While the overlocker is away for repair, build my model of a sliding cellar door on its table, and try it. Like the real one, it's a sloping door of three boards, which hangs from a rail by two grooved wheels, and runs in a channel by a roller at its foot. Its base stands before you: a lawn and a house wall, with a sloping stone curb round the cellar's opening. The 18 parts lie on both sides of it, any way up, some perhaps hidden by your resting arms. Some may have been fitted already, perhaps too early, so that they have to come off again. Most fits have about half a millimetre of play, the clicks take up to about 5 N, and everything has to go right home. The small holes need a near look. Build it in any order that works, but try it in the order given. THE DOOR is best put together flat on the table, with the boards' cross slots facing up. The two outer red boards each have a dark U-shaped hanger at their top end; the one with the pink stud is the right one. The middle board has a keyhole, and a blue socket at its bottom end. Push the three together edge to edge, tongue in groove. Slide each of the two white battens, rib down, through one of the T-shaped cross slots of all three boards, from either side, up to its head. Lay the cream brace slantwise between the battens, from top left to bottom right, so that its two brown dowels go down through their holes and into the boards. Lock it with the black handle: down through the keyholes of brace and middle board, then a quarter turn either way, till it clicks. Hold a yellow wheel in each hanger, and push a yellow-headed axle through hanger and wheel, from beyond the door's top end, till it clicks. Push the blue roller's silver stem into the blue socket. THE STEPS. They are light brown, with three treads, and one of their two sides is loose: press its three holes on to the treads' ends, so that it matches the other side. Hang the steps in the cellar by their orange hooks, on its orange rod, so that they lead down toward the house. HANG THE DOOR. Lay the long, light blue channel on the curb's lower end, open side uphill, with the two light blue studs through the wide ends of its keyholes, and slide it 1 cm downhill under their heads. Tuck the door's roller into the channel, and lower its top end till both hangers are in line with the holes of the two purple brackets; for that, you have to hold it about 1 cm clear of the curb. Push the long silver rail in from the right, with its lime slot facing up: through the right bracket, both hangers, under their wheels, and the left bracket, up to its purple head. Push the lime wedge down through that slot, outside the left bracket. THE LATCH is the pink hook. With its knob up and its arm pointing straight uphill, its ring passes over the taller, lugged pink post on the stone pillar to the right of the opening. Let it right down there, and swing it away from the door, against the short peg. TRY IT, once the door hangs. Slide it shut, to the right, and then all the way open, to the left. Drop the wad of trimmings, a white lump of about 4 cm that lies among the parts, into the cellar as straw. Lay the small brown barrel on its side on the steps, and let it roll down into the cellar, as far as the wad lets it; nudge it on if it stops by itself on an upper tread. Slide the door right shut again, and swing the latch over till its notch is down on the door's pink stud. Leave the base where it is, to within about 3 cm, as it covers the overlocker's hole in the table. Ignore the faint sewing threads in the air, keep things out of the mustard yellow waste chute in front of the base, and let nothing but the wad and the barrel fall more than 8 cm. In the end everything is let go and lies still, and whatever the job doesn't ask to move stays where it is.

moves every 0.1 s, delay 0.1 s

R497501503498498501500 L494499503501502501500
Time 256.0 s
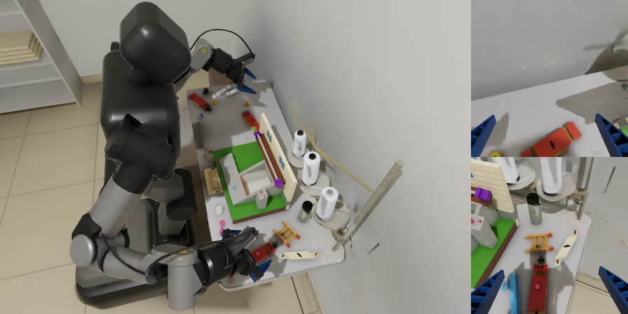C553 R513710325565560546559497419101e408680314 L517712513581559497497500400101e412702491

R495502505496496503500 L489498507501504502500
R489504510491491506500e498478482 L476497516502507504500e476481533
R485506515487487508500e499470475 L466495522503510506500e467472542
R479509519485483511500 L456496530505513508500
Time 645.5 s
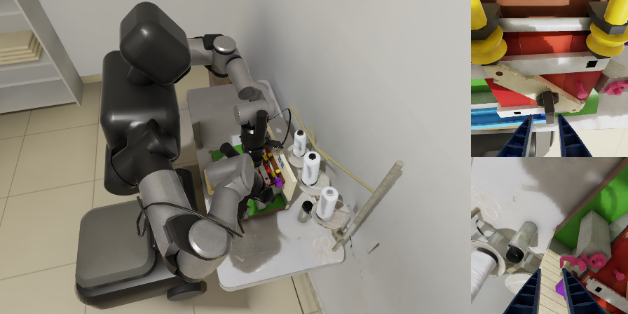C553 R525722372545588515424528559022e478642299 L509728406501599488530489405025e483647473

hold
hold
R496500506 L499494502
R493501513 L498490505
R488505522 L496485517498500500500
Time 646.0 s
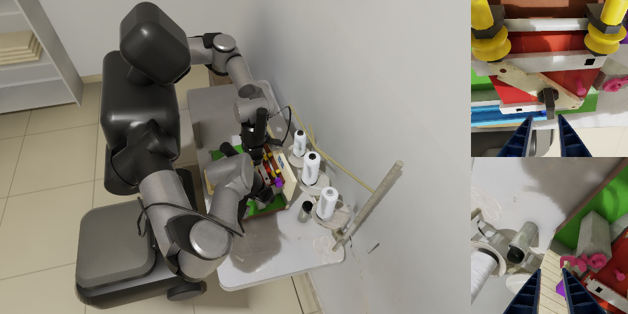C553 R524722374545588514425529560022e480645301 L508726407500599488530489405025e482645477

R486509525 L492482529
R488509520 L487485544497499499500
R492508513 L483489552496500499500
R496505506 L482492557496499499500
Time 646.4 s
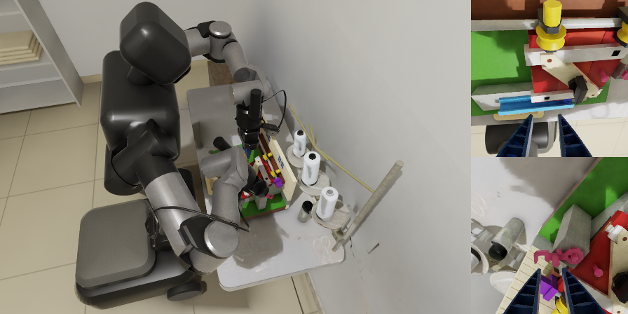C553 R520725381545588515425529559022e483653305 L503720424501599485529485406025e476642494

R498502503 L481491557496499499500e461502558
L481491558496499499500e455501554
L482492558496499499500
L483492553497499500500
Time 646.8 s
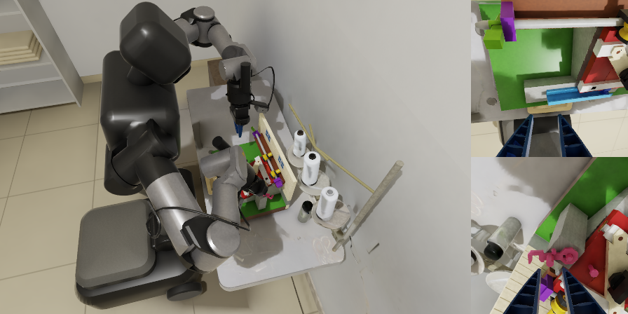C553 R520725381545588515425528559022e484655305 L495716448503598479529479406025e459640515

L484493549497498500500
L489495534497499499500
L493497523
L496498509
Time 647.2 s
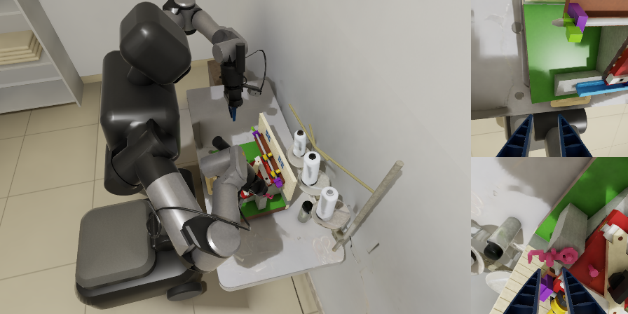C553 R520725382545588515425528559022e484655305 L490714463504597476529476407025e445636525

L499499502
hold
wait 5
R503505500499499500495
R505510501499499500495
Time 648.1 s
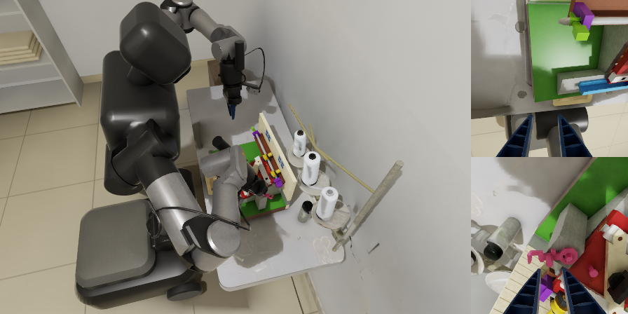C553 R520726381544589514424529559020e484655306 L490714464504597476529476407025e443635526

R506512502
R505512502
R503509501
R502505501
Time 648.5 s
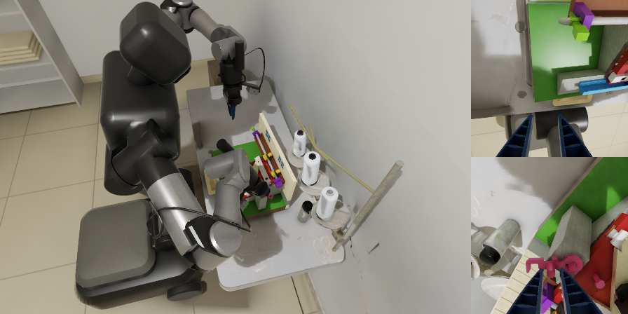C553 R522731382544588514424529558018e484658307 L490714464504597476529476407025e443635526

R501502501500500499490
R500501500500500499490
hold
hold
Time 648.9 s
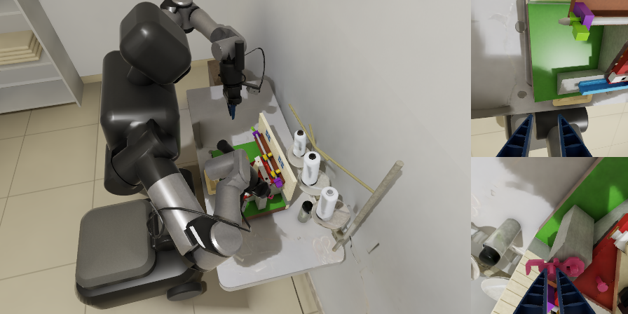C553 R523731382545588514424530558009e484658307 L490714464504597476529476408025e443635526

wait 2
R500499502494488499500
R501498505488476497500
R502499506487474496500
R502499507486473496500
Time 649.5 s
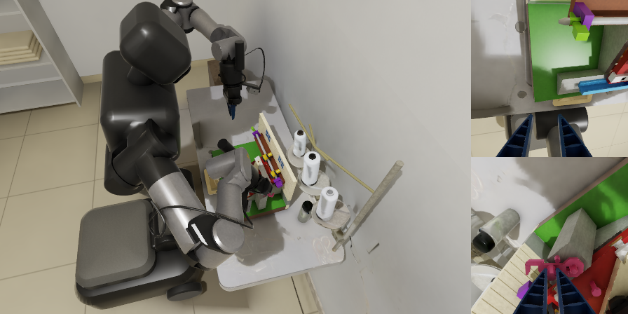C553 R523730384545588514413540530009e486657309 L490714464504597476529476408025e443635526

R501499507486473496500
R500499507486473496500e507501507
R499500507486473496500e506502507
R499500506487474496500
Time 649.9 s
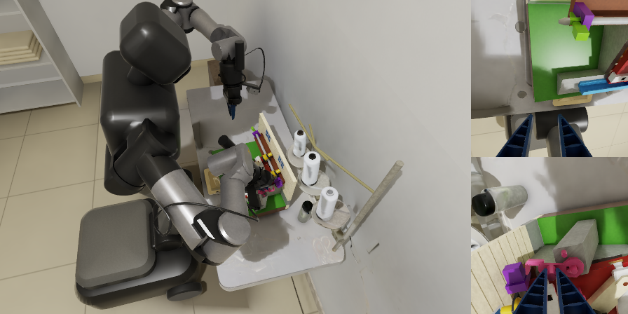C553 R523730387545588514413547484009e490655311 L490714464504597476529476408025e443635526

R498500506486474496500
R498501506486473496500
R497501506486473496500
R497501505486474496500
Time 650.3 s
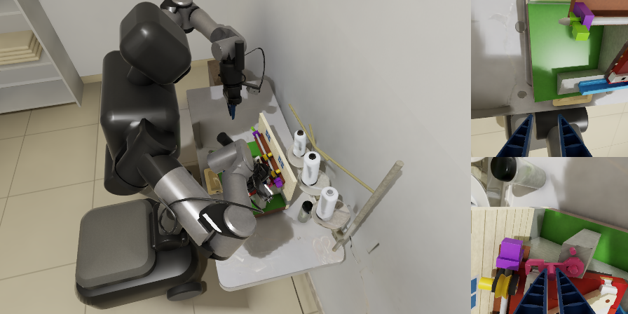C553 R522730389545588515432544441009e493654315 L490714464504597476529476408025e443635526

R497501504486473495500
R496502504486473495500e505501507
R496502503486473496500e504502506
R496502502486474496500
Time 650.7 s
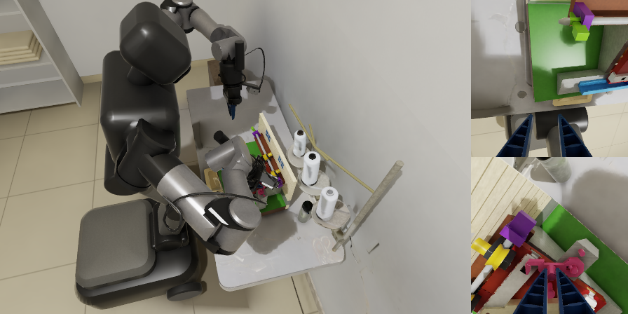C553 R520731391545588515466532411009e496653318 L490714464504597476529476408025e443635526

R495502502486474495500
R495502501486473495500
R496503500486473495500
R496503500486473495500
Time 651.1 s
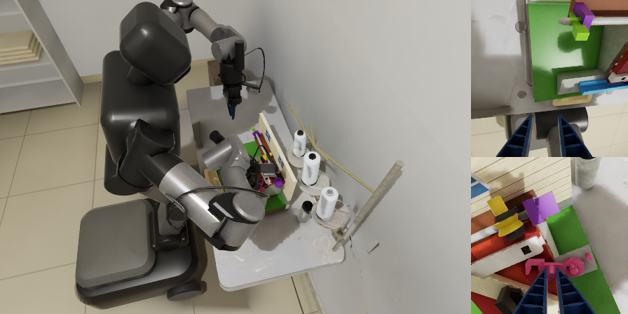C553 R517732392545588515507513401009e498652320 L490714464504597476529476408025e443635526

R496502499486473496500
R496502498486473496500
R499501499492485497500e500502501
R501500500498497498500e499505500
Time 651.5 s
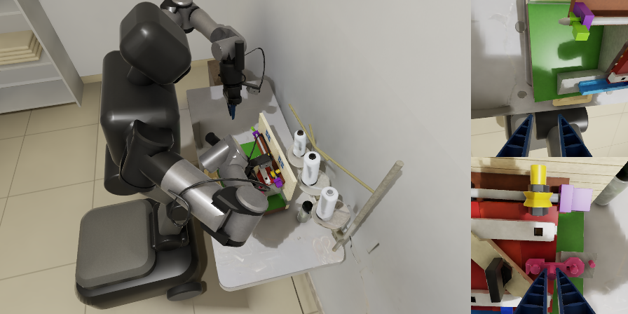C553 R515733391544588514541494409009e499650322 L490714464504597476529476408025e443635526

hold
hold
hold
hold
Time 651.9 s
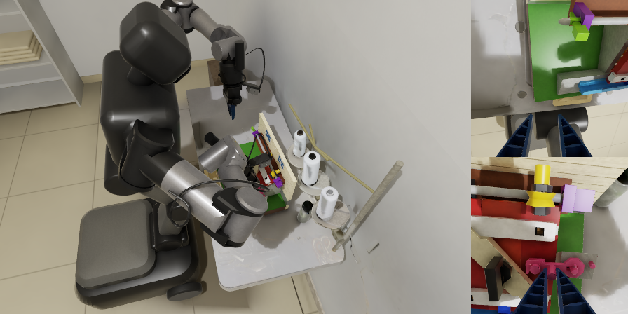C553 R515733391545588514540494409009e499651322 L490714464504597476529476408025e443635526

R501499500500500500506
R501499500500500500506
hold
hold
hold
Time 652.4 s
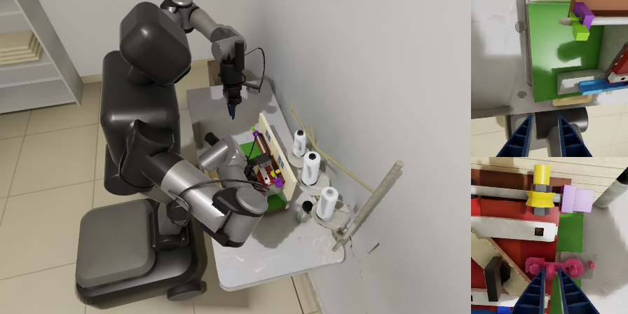C553 R516733391545588514540494409014e499650322 L490714464504597476529476408025e443635526

hold
R497494499
R494488498
R495477500500500500516
R499468501500500500516
R505466503501500499508
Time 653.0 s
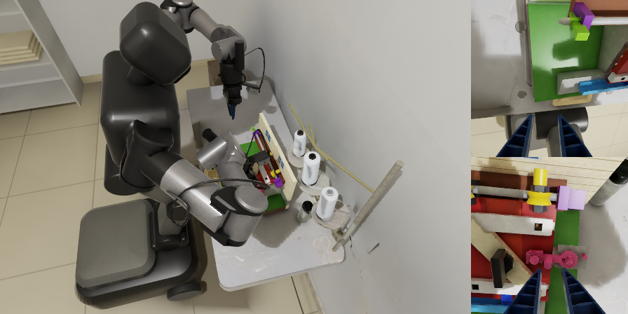C553 R514725390544589513540494409029e500646321 L490714464504597476529476408025e443635526

R508468503
R506481502
R503493502
hold
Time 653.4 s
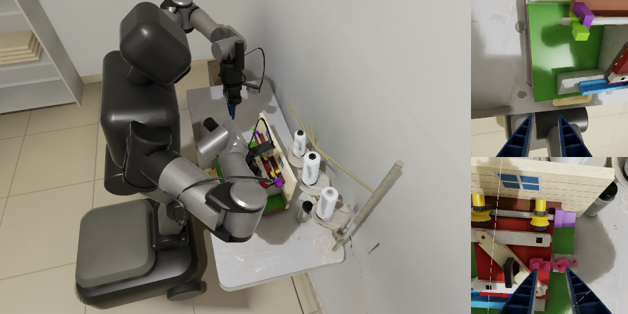C553 R516717391545588514540494408029e500641321 L490714464504597476529476408025e443635526

hold
hold
hold
hold
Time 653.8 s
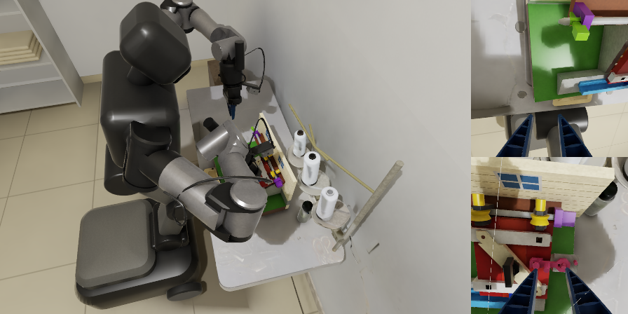C553 R516717391545588514540494408029e500641321 L490714464504597476529476408025e443635526

hold
hold
hold
hold
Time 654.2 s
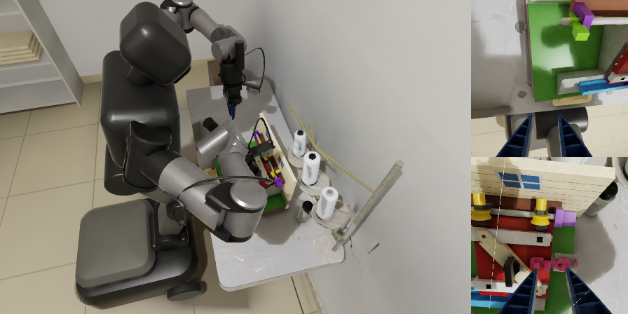C553 R516717391545588514540494409029e500641321 L490714464504597476529476408025e443635526

hold
hold
hold
hold
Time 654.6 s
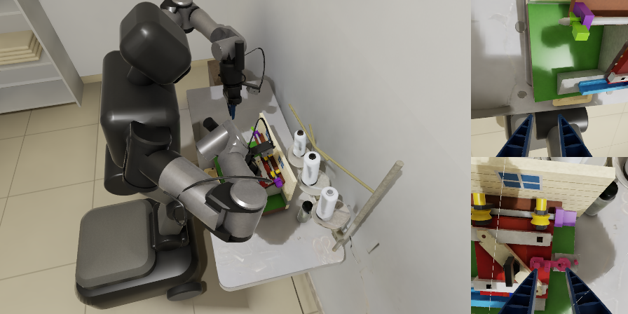C553 R516717391545588514540494409029e500641321 L490714464504597476529476408025e443635526

done
